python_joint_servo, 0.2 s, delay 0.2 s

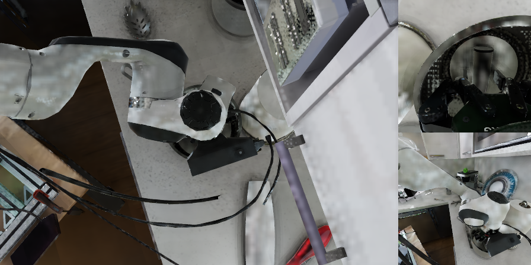R joints -31 22 -17 -109 15 132 -115, 442 -453 29, 8 3 -100, -84 54 -5, 53. Camera 280 -576 1271, 11 10 -99, 64 -77 -1
arm.servo_j([-0.547, 0.378, -0.297, -1.907, 0.270, 2.296, -2.014])
arm.gripper.move(0.053)

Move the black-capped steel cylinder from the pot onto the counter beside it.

arm.servo_j([-0.545, 0.376, -0.295, -1.927, 0.270, 2.333, -2.016])
arm.gripper.move(0.054)
